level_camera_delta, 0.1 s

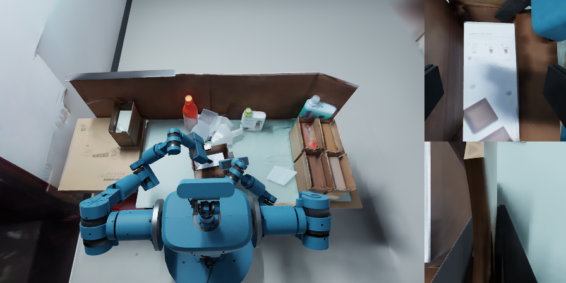R 106 1262 562, -10 89 45, 98 0 20, 3. L -12 1169 559, 50 86 6, 21 -5 -98, 72. Camera 1396, 1 88 48, 100 -1 0

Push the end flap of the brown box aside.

R500502499500499499497
